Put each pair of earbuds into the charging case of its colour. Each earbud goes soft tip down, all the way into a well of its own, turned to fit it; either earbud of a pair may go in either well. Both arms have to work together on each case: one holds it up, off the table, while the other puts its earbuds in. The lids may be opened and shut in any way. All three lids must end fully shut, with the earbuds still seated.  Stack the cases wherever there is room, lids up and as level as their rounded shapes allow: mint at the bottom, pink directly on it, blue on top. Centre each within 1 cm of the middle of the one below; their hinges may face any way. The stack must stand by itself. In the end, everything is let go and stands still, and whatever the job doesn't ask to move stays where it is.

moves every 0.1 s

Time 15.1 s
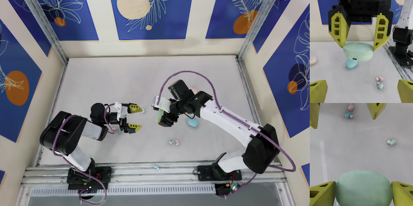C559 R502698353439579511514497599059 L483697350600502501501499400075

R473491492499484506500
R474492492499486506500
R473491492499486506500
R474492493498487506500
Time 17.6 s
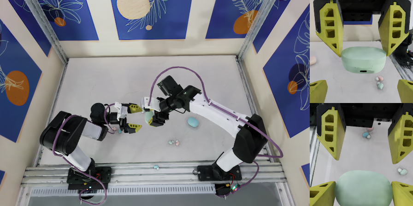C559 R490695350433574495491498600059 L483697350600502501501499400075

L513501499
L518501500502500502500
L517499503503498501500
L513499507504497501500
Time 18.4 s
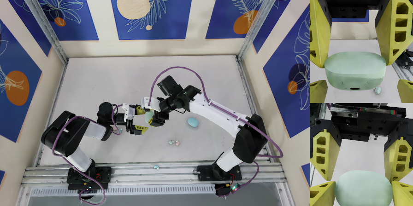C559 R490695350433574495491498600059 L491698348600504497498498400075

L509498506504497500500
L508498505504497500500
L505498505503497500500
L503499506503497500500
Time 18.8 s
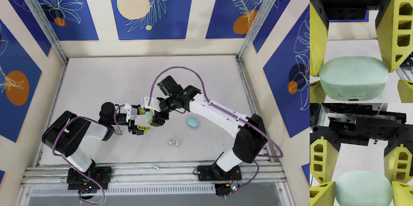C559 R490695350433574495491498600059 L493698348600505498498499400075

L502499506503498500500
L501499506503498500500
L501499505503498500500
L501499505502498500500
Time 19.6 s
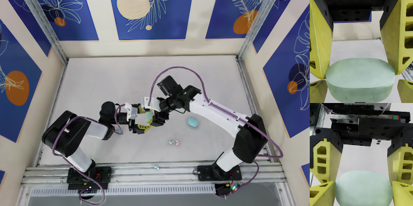C559 R490695350433574496491498600059 L493698350600505500500502400075

hold
hold
L500500500500500500460
L500500500500500500460
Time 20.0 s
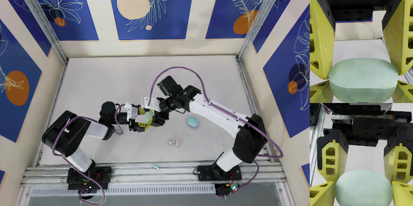C559 R490695350433575495491498600059 L493698350600505501501502400058

L500500499500501500460
L500500498500501500460
L500500498500501500460
hold
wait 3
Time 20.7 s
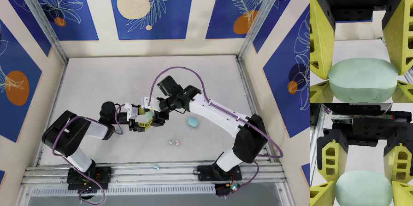C559 R490695350433575496491498600059 L493698350600505501501502400058

R500500501500500500514
R500500501500500500514
R500500501500500500509
hold
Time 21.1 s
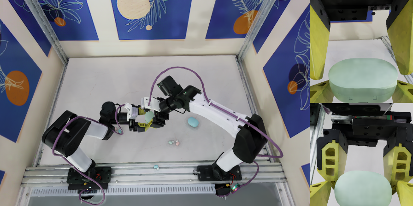C559 R490695350433575496491498600072 L493698350600505501501502400058

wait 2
R501498501
R503497501
R508490501
R513485499500500501500
R518485498499500505500
R521487495498500509500
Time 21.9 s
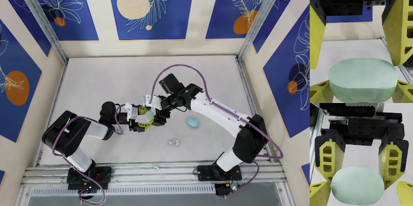C559 R492693352432574497492498600072 L493698350600505501501502400058

R520490493499501516500
R516495491499500521500
R509498489499499525460
R504496492500499528460
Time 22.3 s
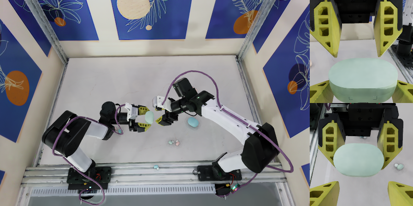C559 R499696351422563499497498600043 L493698350600505500500502400058

R503493494500500530460
R503489495501500531467
R501486494502499530477
R501484494502498529500
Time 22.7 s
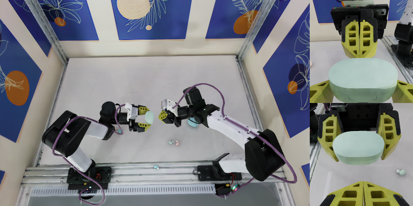C559 R501700351410543501502500600000 L493698350600505500500502400058

R498481494503497522500
R496480494503497517500
R493481494503497514500
R493488492501497510500
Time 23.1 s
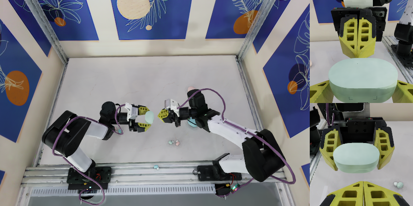C559 R500697352405530503502497600000 L493698350600505500500502400058

R492493491500497507500
R491495491499497504500
R494500491498497503500
R497503493497498501500
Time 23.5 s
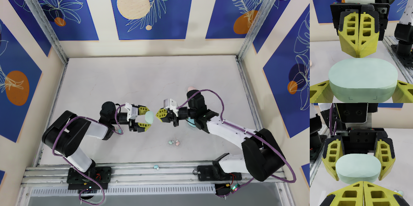C559 R498694351403525502501495600000 L493698350600505500500502400058

R500504494497499501500
R500504493497499500500
R500504493497499500500
R500505493497499500500
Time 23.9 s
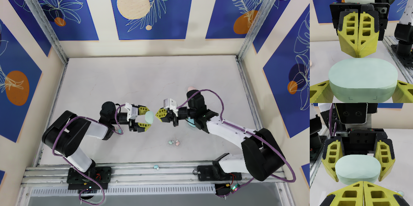C559 R498694351403525502501495600000 L493698350600505500500502400058

R501505494497499500500
R501503495
R500500497
R500499498
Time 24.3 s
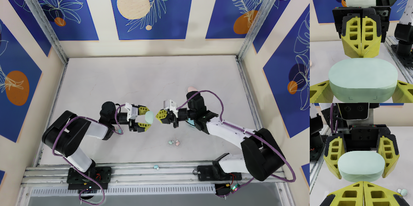C559 R498696350403526502501498600000 L493698350600505500500502400058

R500499498
R500498498
R500498499
hold
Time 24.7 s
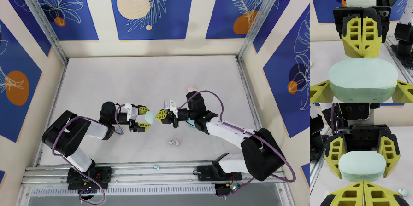C559 R498696350403526501501498600000 L493698350600505500500502400058

hold
hold
hold
R497497500501501502500
R494496499501502504500
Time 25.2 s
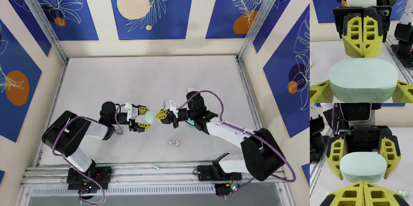C559 R497695349403524500500498600000 L493698350600505500500502400058

R491496499501502504500
R490496502501502503500
R492494507501503501500
R492494506501503500500
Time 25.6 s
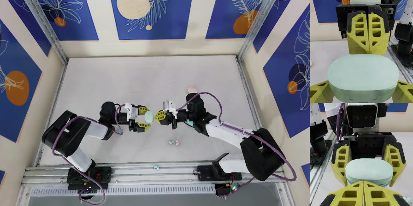C559 R496694348402521500499498600000 L493698350600505500500501400058

R492493506501503499500
R491489507501503499500
R489486507501503499500 L501498501
R487485506501503499500 L501498501
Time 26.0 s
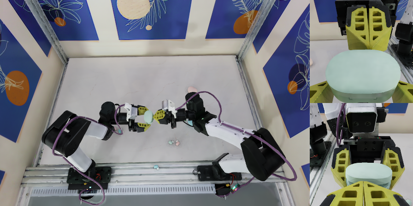C559 R494692348402520500499497600000 L493698350600505501501501400058

R486485505500503499500 L502498500
R487489505499504498500 L502498500
R491489510499505498500 L502498500
R493487512499506498500 L501498501
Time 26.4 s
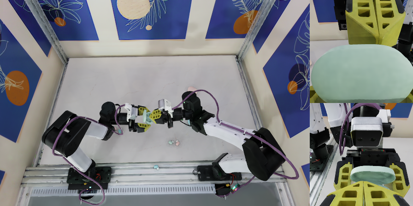C559 R490688346402520498497496600000 L493698350600505500500501400058

R497486511499505498500 L501498501
R499485510499505497500 L500498502
R500489509499505498500 L500498502
R501490508500505498500 L500498501
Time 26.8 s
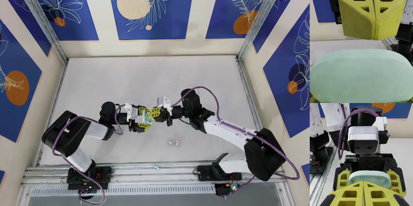C559 R490685347402521498498498600000 L493698350600505500500501400058

R501493508500505498500
R500494508500505499500
R500493509501504499500
R500492509502504499500
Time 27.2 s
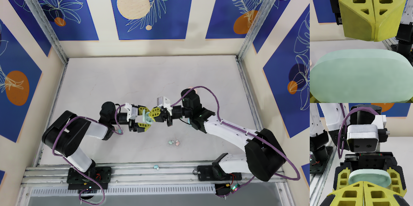C559 R490685348402522499499499600000 L493698350600505500500502400058

R500492507502504500500
R501496505501503500500
R501499503
hold
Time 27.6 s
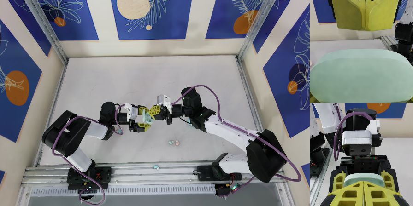C559 R490684349402522502502497600000 L493698350600505500500502400058

hold
hold
hold
R510500509500500496536
R521500517501500492536
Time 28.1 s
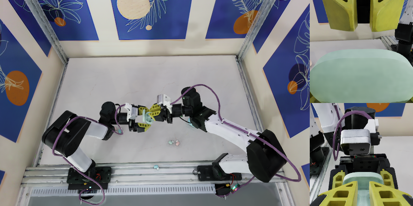C559 R491683351403523504503498600024 L493698350600505500500502400058

R522505529501499486523
R517514531500495481500
R507522516497493483500
R505537513494491481500
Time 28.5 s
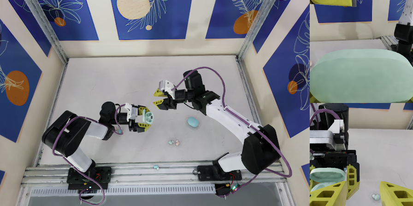C559 R495680363407536508505492600035 L493698350600505500500502400058

R506543514494490480500
R505536518495491482500
R503539520497490483500
R501544517497488483500
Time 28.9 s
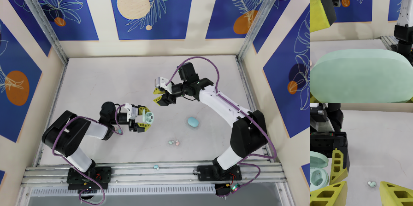C559 R495687372413550501497494600035 L493698350600505500500502400058

R498547520498488483500
R496552519498487483500
R495554515498487483500
R493553514499486484500
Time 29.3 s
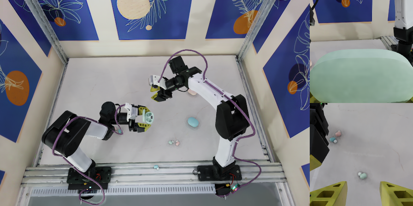C559 R492697382422562495487493599036 L493698350600505500500502400058

R496544506498488488500
R495546501497487488500
R492549498497484487500
R488552501497483487500
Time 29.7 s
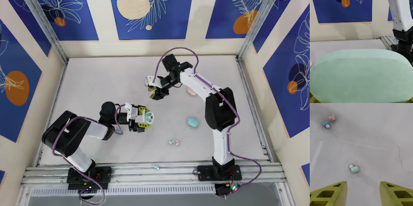C559 R489706388430570490477491597036 L493698350600505500500502400058

R491559496495482486500
R496559491494483486500
R500554487494484487500
R501543485494486490500
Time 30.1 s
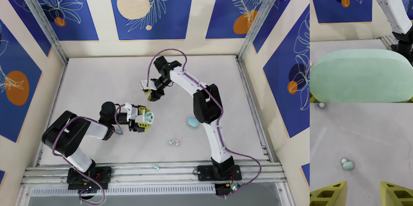C559 R486718391439577483463492593036 L493698350600505500500502400058

R502538484493489492500
R502535483493491493500
R502535483492493494500
R501534483492493495500
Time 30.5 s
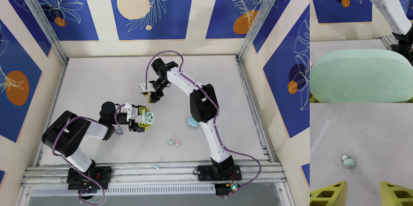C559 R485723391443580480458493591036 L493698350600505500500502400058

R500532484492494495500
R500531484493494496500
R501530484493495496500
R501530484492495496500
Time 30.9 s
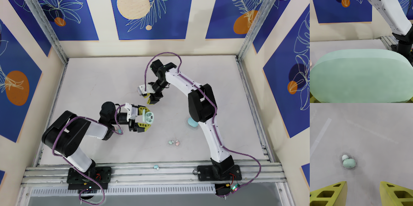C559 R485725390445581479456493590036 L493698350600505500500502400058

R501531484492495496500
R501530485492495496500
R501526485493496496500
R501522486493496497500
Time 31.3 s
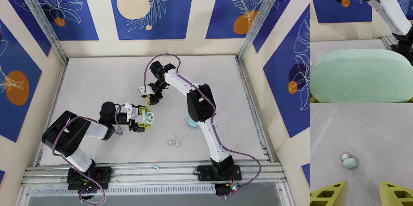C559 R485728390446581478455495589036 L493698350600505500500502400058

R502520486493496497500
R502520486493496498500
R502518486493497498500
R502512488494498498500
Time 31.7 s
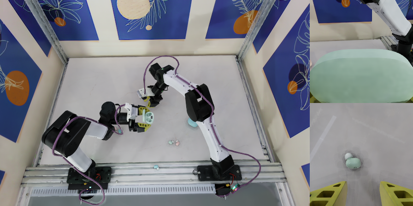C559 R485732388448582474453498588036 L493698350600505500500502400058

R501506491496499499500
R501502494497500500500
R500501496
R501501497
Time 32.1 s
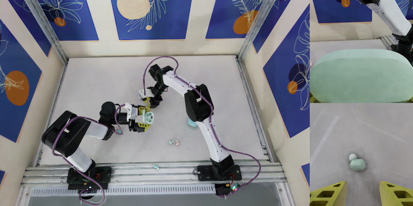C559 R485733387449582472452500588036 L493698350600505500500502400058

R500501497
hold
hold
R499498501
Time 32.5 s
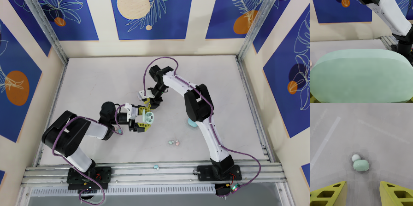C559 R485734386449581471452501588036 L493698350600505500500502400058

R500498502
R500498502
R500498502
R500498502
R500498502
R500498502
R500498502
R500498502
R500498501
R500498501
R495501498
R490504495
R490504495501501501500
R488504494501502501495
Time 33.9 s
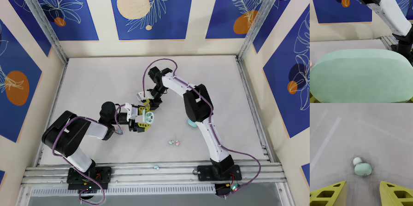C559 R484736384450581470452503588035 L493698350600505500500502400058

R488503495502502501495
R489498498502502502500
R490496501503501502500
R491496503504501502500
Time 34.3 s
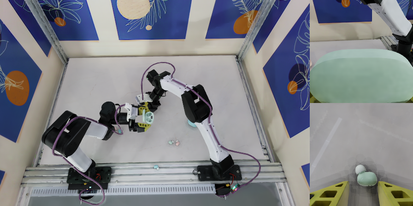C559 R483739383450581470453503588031 L493698350600505500500502400058

R493496502503501502500
R494498501503501502500
R495499501
R496499501
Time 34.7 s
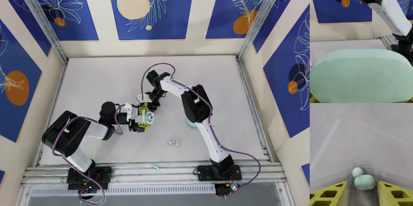C559 R482740383448580471454502589031 L493698350600505500500502400058

R497499501
R498499501
hold
hold
hold
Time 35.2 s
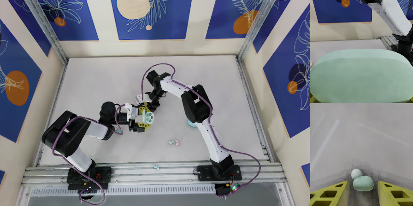C559 R481740383447580471454501589031 L493698350600505500500502400058

hold
hold
hold
hold
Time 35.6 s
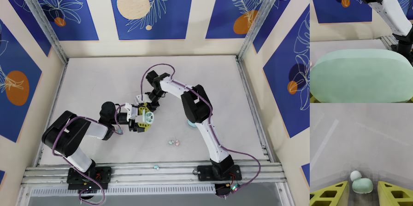C559 R481740383447580472454501589031 L493698350600505500500502400058

R501499501
R501499501
R501499501
R501499501
R501499501
R501499501
R501499501
hold
R501499501
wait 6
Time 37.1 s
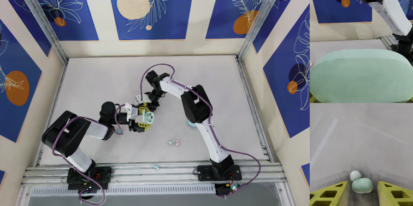C559 R481740383448581473454500589031 L493698350600505500500502400058

R501499500500500500495
R501499500500500500495
R500499500500500500493
R500499500499500500493
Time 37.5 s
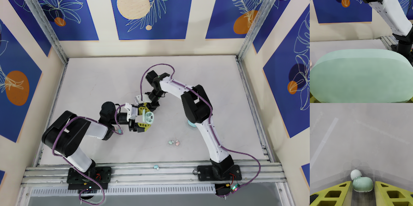C559 R481740383448581473454500589023 L493698350600505500500502400058

R500499500499500500493
R499499500499500501493
R499499500499500501493
R499499500499500501495
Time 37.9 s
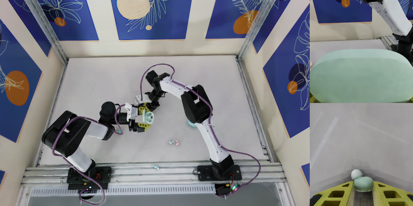C559 R481740383448581473454501589020 L493698350600505500500502400058

R499499499499500501495
R498499500500500501506
R498499500
R498499500
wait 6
R501485503502499501500
R504472506504499501500
R512456512511499502500
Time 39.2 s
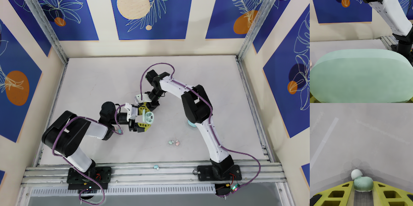C559 R481737383448581473454500589020 L493698350600505500500502400058

R519444515517498503500
R528437516523497502500
R534440514525497499500
R532450506526496496500
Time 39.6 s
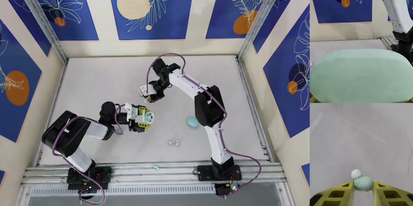C559 R487715388443582490453478586020 L493698350600505500500502400058

R529457499526496494500
R526461490527495492500
R522459487529495492500
R517458480530494492500
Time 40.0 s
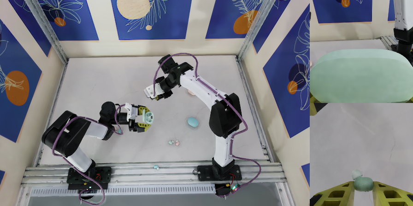C559 R496700383447584507448461576020 L493698350600505500500502400058

R512459474530493492500
R510464467530493491500
R510468464529494490500
R510476467527495491500
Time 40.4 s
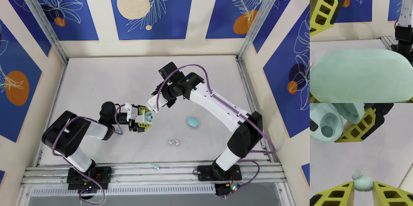C559 R498686367450583523438446558020 L493698350600505500500502400058

R510482472526496492500
R509488480523498492500
R508491480524498492500
R506491480524497492500
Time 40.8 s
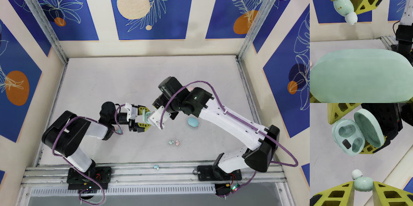C559 R500681353452581534430441541020 L493698350600505500500502400058

R506494487521499493500
R503494493522499493500
R501499497524499491500
R495506501522498491500
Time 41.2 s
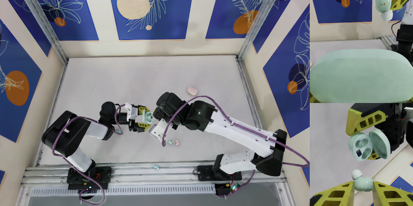C559 R501681345455578543423441525020 L493698350600505500500502400058

R491506507519500492500
R491503514516502496500
R489503515513503498500
R489508514510503498500
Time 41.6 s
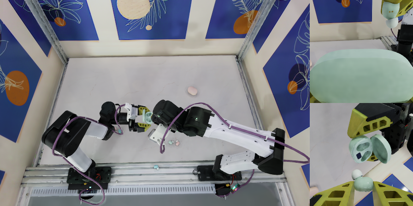C559 R499681345457575550420442518020 L493698350600505500500502400058

R488509513508503498500
R488511512507503498500
R488511511506503499500
R488512510506503499500
